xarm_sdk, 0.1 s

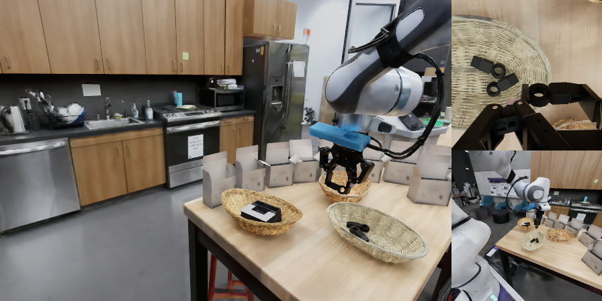R 476 -54 121, 6 5 -100, 99 12 7, 56. Camera 77 516 423, 84 -45 -31, -47 -88 1
arm.set_servo_cartesian([475.8, -54.4, 121.4, 176.1, -2.5, 96.9])
arm.set_gripper_position(546)

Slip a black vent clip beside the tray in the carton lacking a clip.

arm.set_servo_cartesian([545.1, -59.6, 142.6, 171.8, 1.3, 115.9])
arm.set_gripper_position(161)
